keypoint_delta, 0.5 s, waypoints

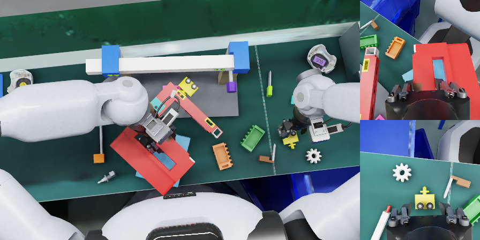R 332 1229 163, 5 98 -19, -97 0 -25, 59. L -33 1135 123, 27 94 -22, -68 3 -73, 44. Camera 1273, 0 99 17, 100 0 0

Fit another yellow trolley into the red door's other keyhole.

R502530496504499502495499500 L500500500529499531471501469
